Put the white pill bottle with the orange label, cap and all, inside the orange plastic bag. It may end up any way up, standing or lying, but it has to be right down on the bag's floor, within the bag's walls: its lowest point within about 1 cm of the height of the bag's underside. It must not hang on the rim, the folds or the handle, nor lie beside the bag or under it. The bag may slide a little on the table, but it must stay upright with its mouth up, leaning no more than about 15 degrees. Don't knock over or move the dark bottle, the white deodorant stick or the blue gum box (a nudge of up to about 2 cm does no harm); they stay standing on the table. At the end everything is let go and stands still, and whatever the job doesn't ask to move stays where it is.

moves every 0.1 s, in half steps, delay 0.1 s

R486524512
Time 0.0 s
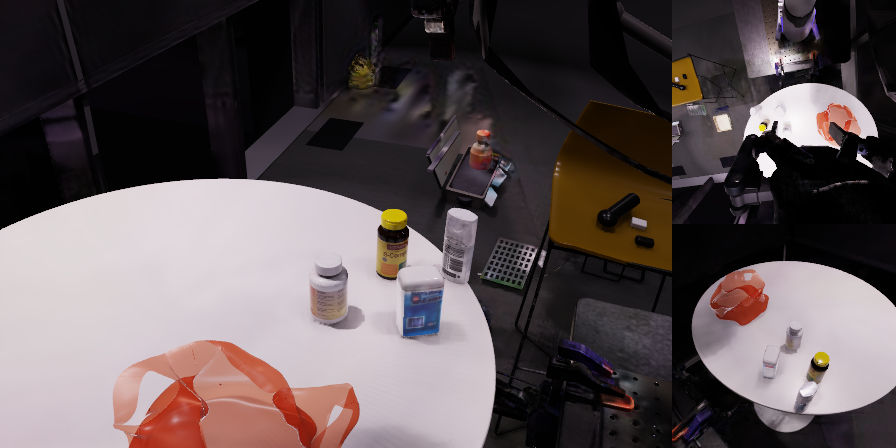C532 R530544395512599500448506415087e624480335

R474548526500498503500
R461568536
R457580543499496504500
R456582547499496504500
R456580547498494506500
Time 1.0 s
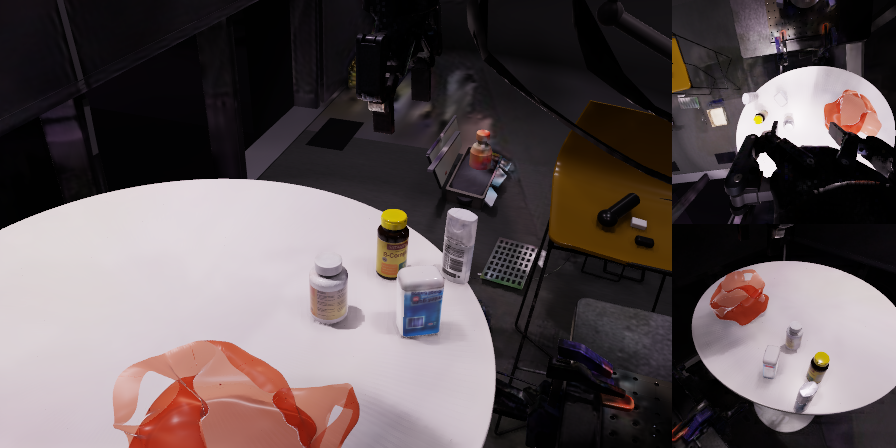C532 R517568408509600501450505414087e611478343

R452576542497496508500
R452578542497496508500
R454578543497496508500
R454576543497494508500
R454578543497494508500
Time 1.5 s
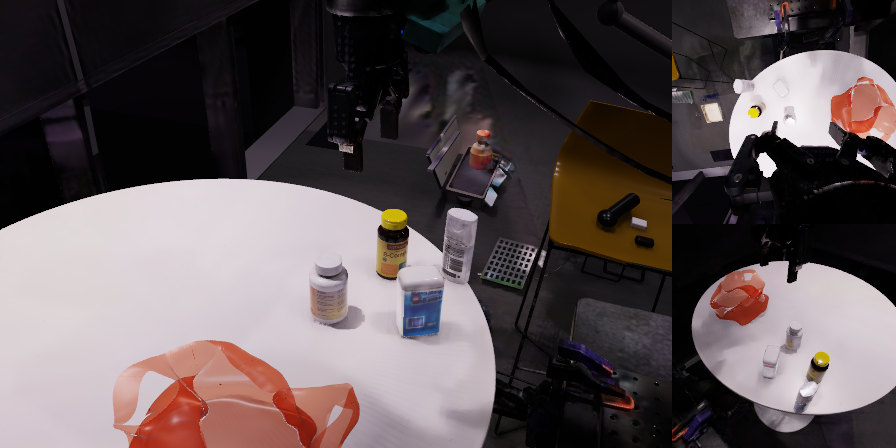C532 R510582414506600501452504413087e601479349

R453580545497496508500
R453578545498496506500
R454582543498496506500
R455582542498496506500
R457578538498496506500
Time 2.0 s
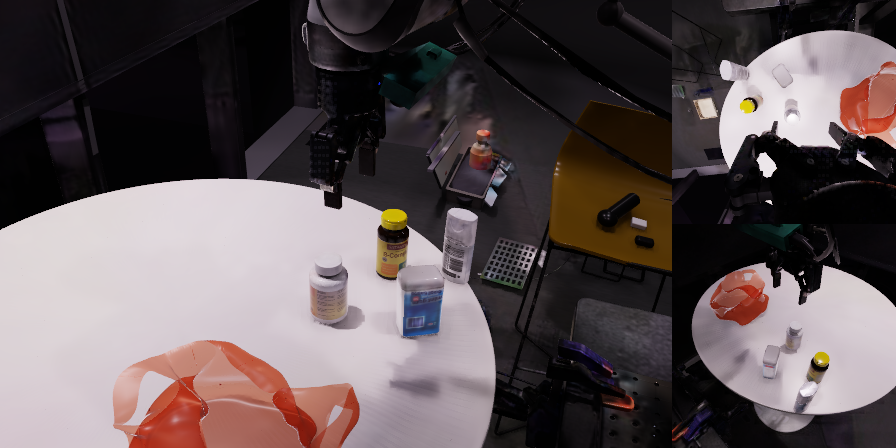C532 R504598420503600501453502412087e590482355

R465556531498498506500
R470548528
R475540521
R479536519
R481532516
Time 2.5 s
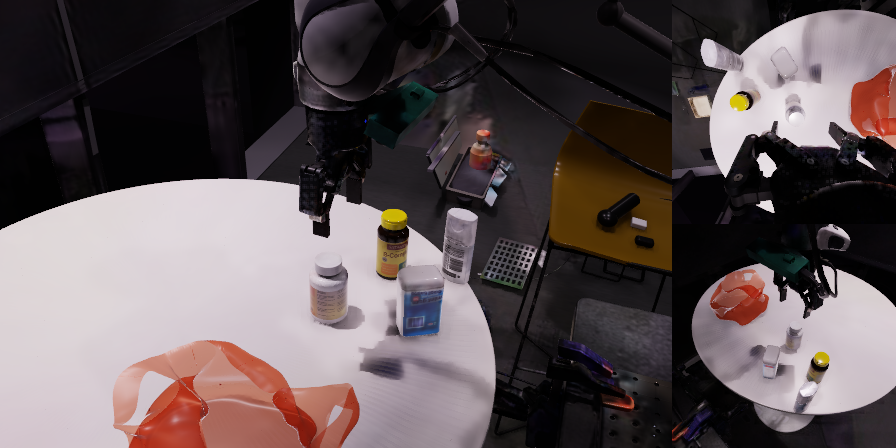C532 R500610424502600500454501411087e582486360

R481528516
R482522514
R482518514
R482516514
R483516513
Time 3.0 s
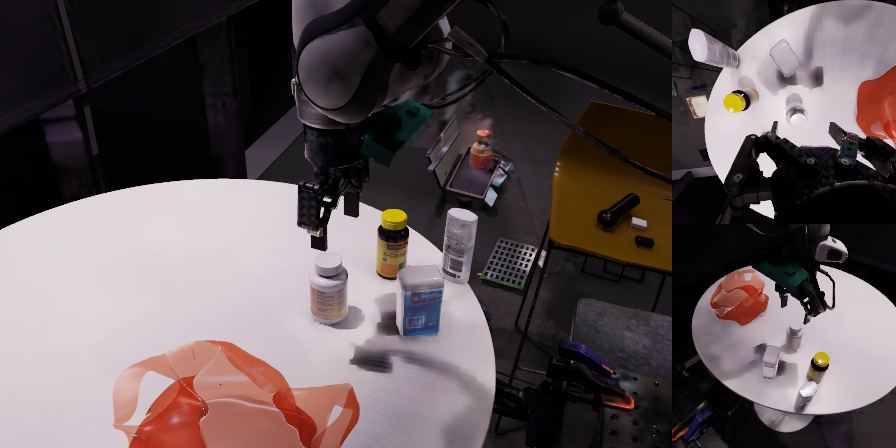C532 R500615424502600500454501411087e579487362

R483516513
R485510511
R485504511
R485500511
R486498509
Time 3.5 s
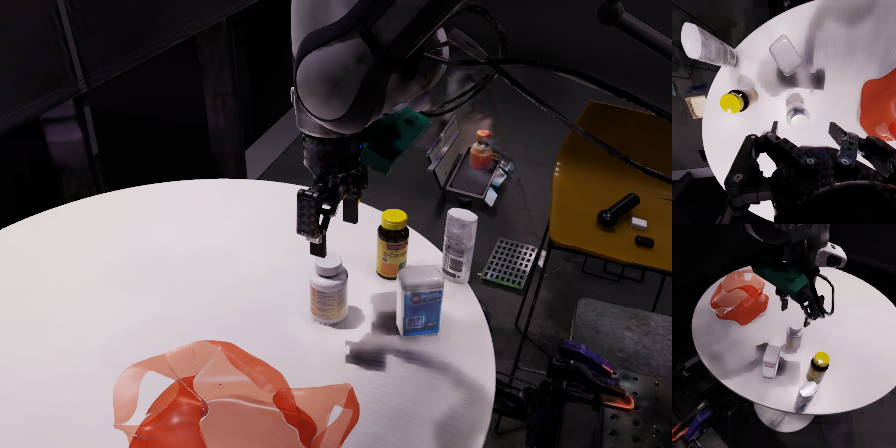C532 R499618425502600500454501411087e577488363

R486498509
R486498509
R489498509
R491500506
R496500502
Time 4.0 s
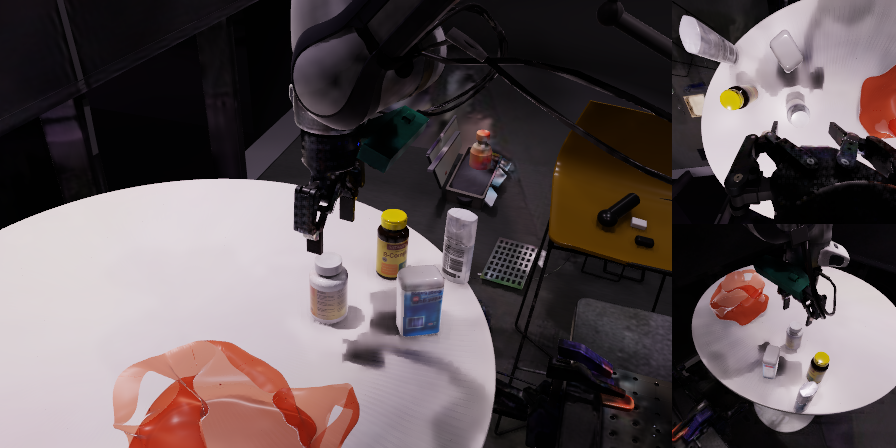C532 R498618426500600500454500411087e576489363

hold
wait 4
R501516498
R501530498
R501540498
R501536498
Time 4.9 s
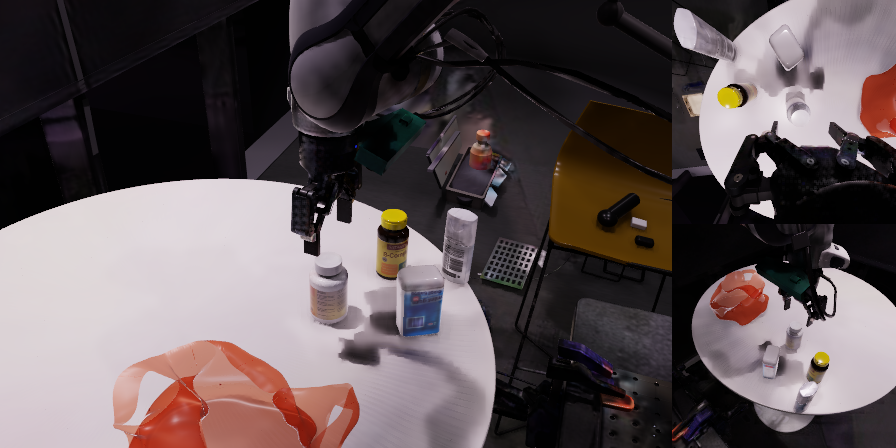C532 R497618426500600500454500411087e576489364

R504532498
R502526497
R502522497500498500500
R502522497
R502522497
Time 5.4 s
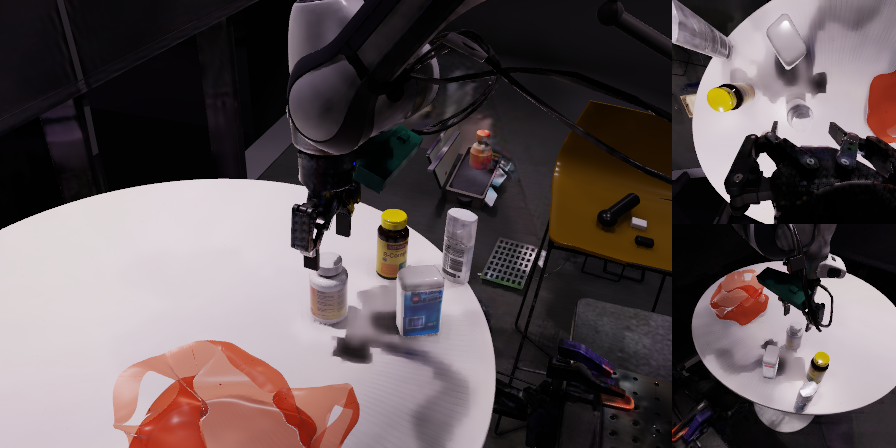C532 R497624426500600500454500411087e573491366

R504522498
R504520498
R504514498
R504508498
R504504498
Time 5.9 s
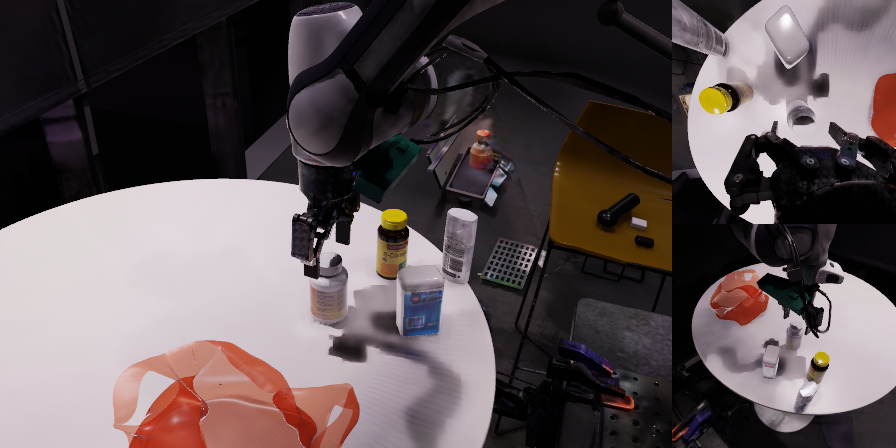C532 R497628426500600500455500411087e571493367

R502500497
R502500497
R504500495
R504500498
R504500498
R504500498
R504500498
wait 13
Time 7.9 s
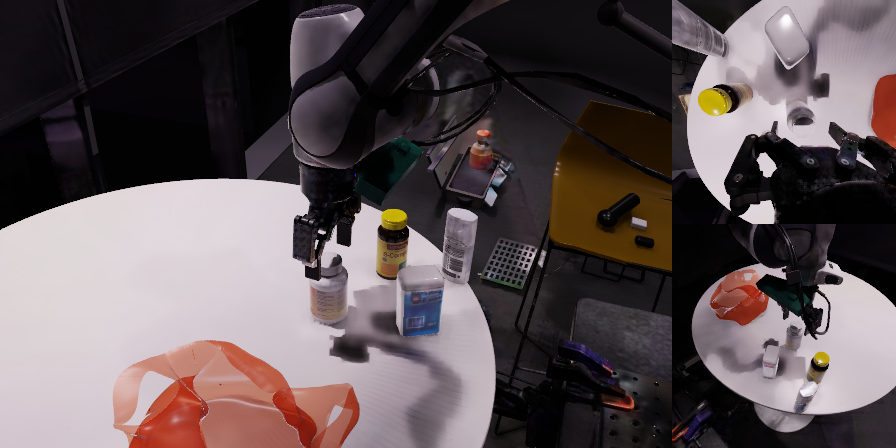C532 R497628426500600500455500411087e571493367

hold
R500500500501500498460
R500500500501500498460
R500500500501500498460
R500500500501500498460
R500500500501500498460
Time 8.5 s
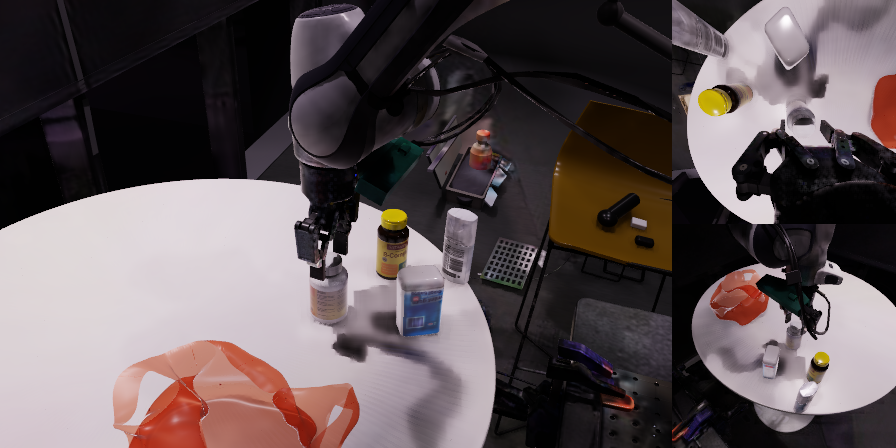C532 R497628426500600500455500411064e571492366

R500500500501500498460
R500500500501500498460
R500500500501500498460
R500500500501500498460
R500500500501500498460
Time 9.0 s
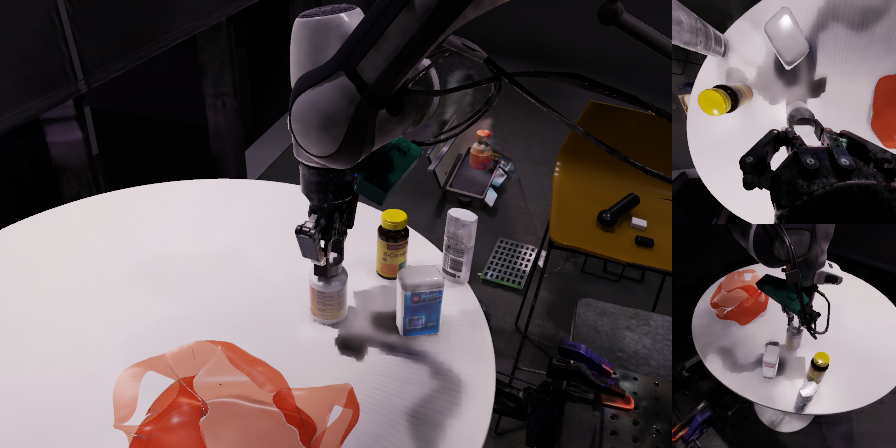C532 R497628426500600500455500411039e571492366

hold
hold
hold
hold
R500456503
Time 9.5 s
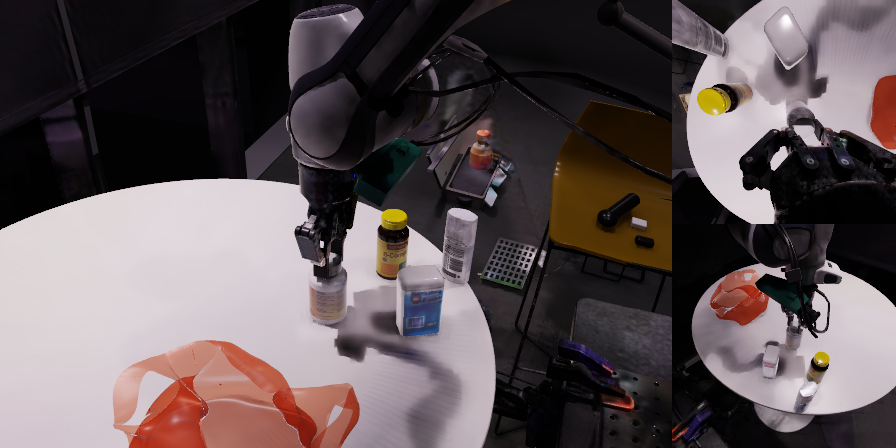C532 R497628426500600500456500410039e572492366

R502412501
R500370500
R500342497
R497336483
R496342472
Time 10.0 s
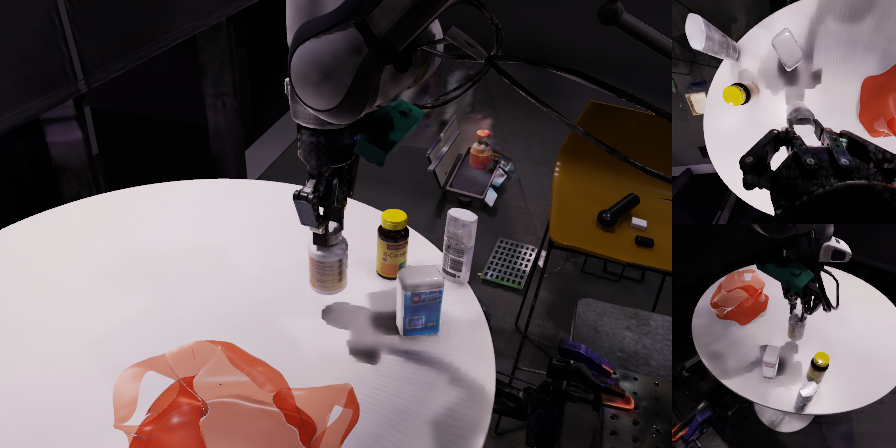C532 R497613426500600501455501411039e578488362

R487366439
R479388413
R475426398
R473456394
R477478399
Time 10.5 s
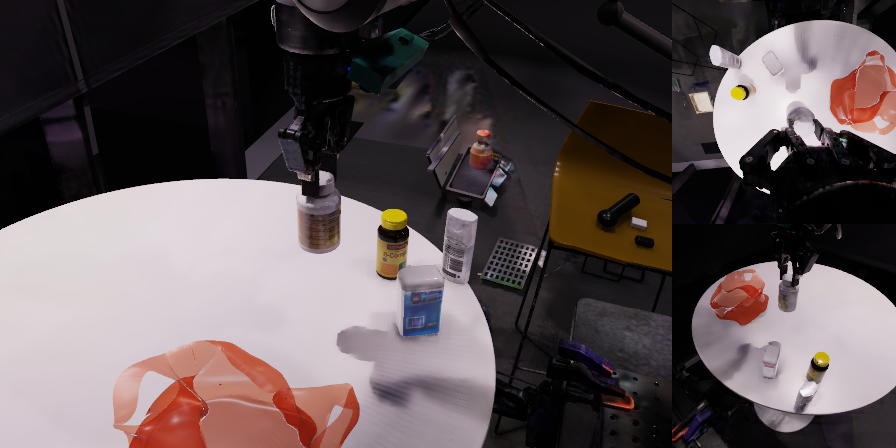C532 R495591416500600501455501411039e589482354

R483494401
R484498402
R486498403
R484496402
R484494402
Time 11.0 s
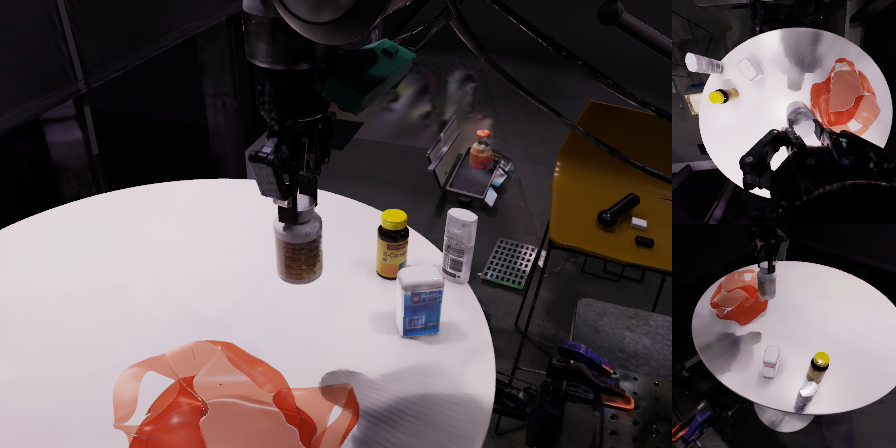C532 R489589398500600501455501411039e591481350

R484494402
R484496402
R483496401
R481498403
R481506403
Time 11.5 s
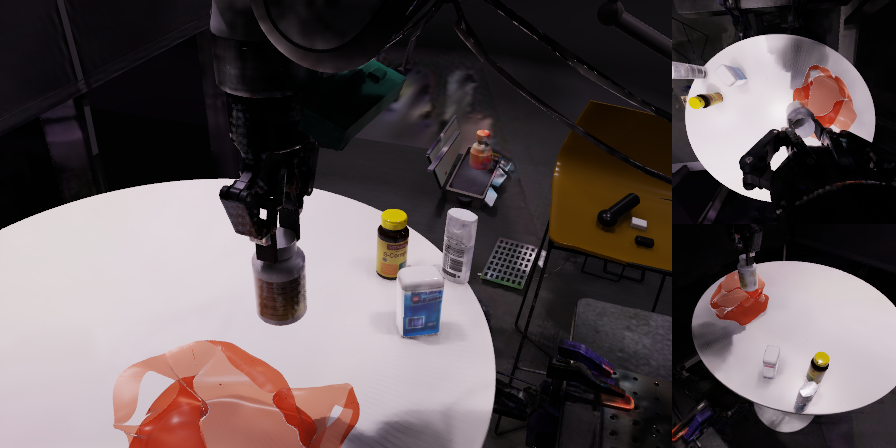C532 R485589379501600501455501411039e592481346

R482514406
R483518414
R484516437
R483526455
R482534470
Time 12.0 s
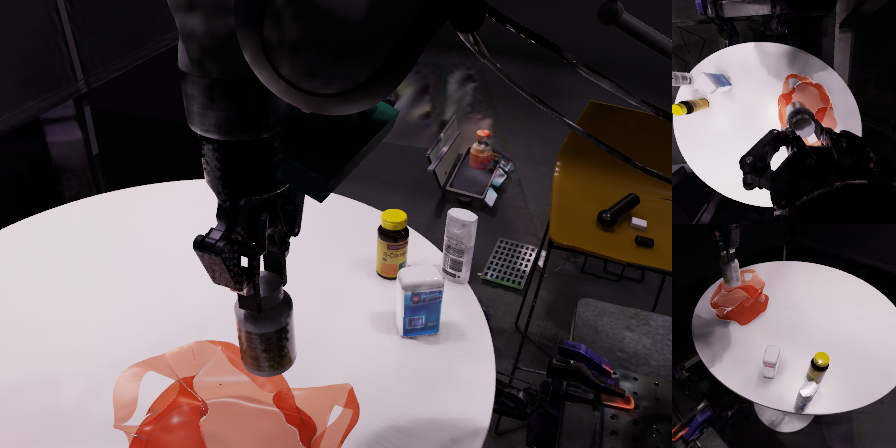C532 R483591363502600501455502411039e592481344

R482542477
R482542480
R482538480
R481532482
R483528483
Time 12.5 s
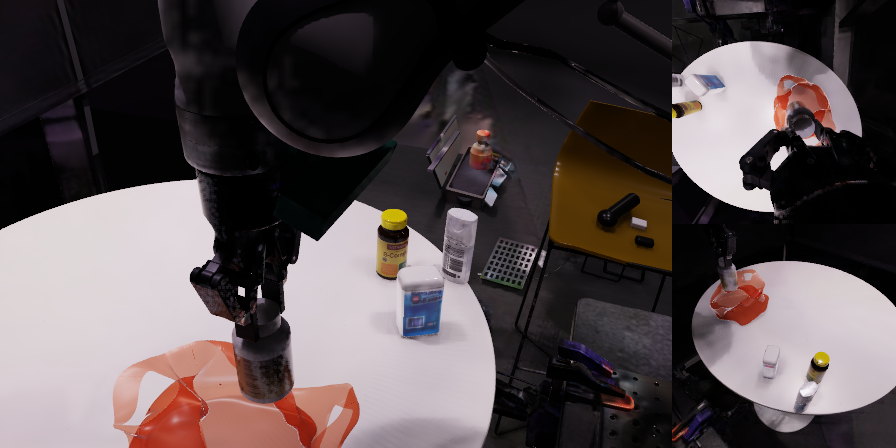C532 R482596360502600501455502411039e589481344

R482524484
R483524485
R483522485
R484518488
R485514489
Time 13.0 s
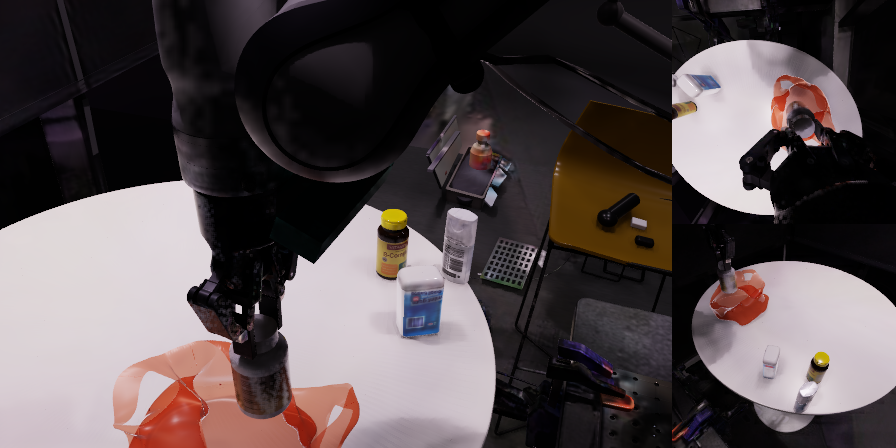C532 R482600358502600501455502411039e588482344

R486510492
R487508493
R487508493
R487508493
R489506495
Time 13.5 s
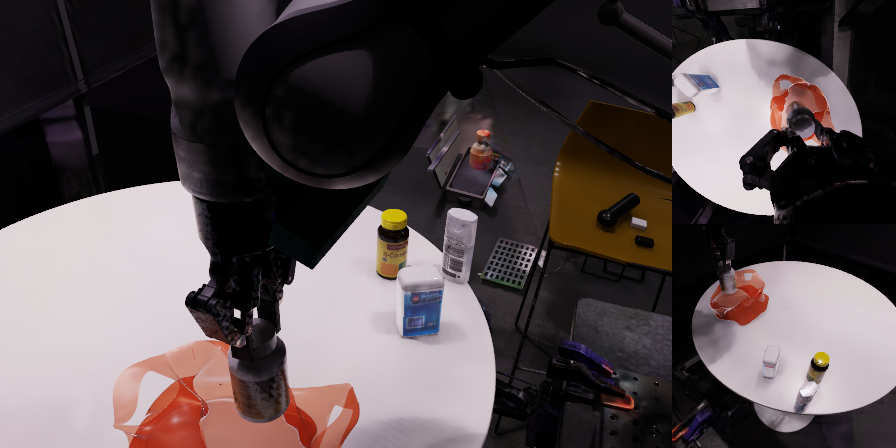C532 R481600357502600501455502411039e587482344

R492504497
R496502499
hold
hold
hold
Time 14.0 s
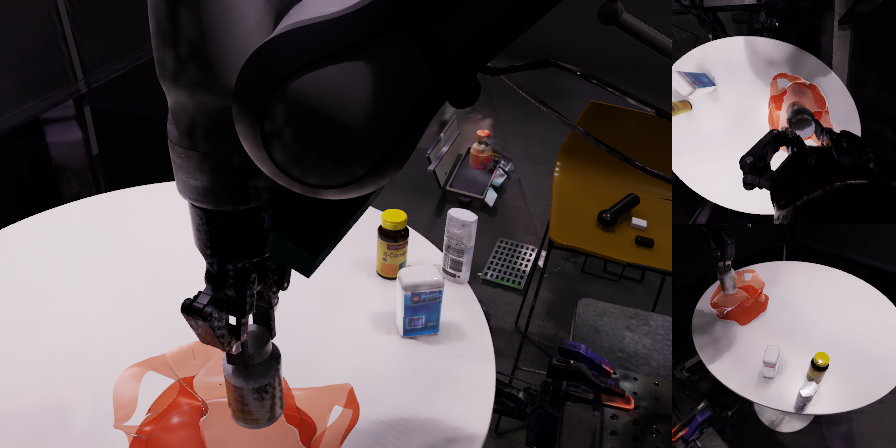C532 R480601357501600501455501411039e586482344

hold
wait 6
R495528494
R491556489
R489566487
R494584491
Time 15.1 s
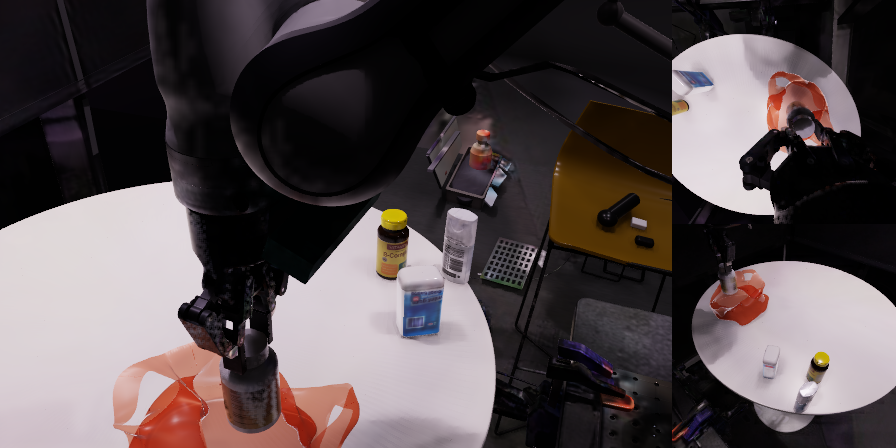C532 R480602356500600501455501411039e585482344

R499588494
R504584498
R506560499
R506550499502502501490
R506540499
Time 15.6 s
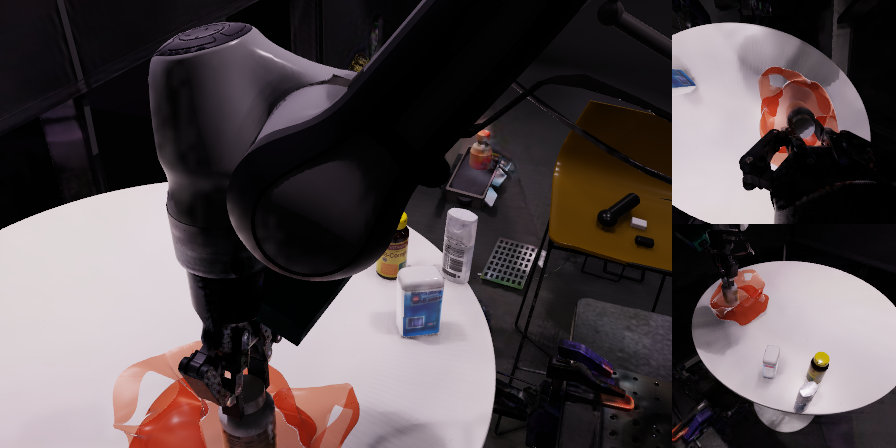C532 R478617355501600499455499411039e576486346

R508538499
R510536500
R510534500
R510530500
R510528500
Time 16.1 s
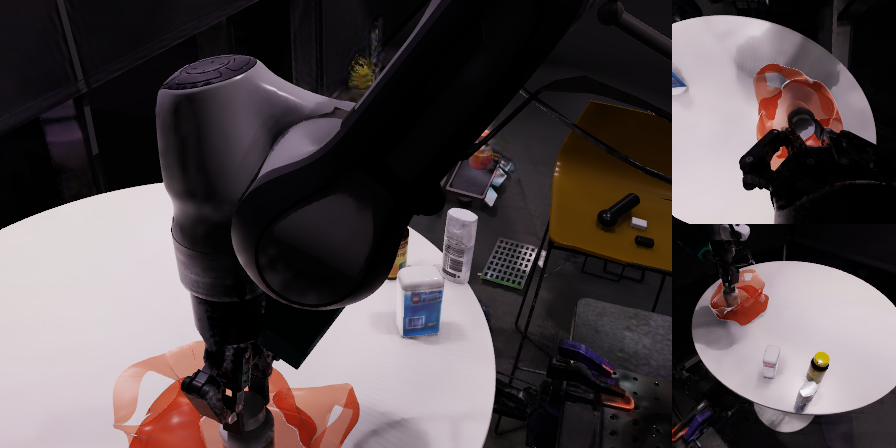C532 R478623355500600498454499411039e573488347

R510528500
R510526500
R510520500
R510514500
R510510500
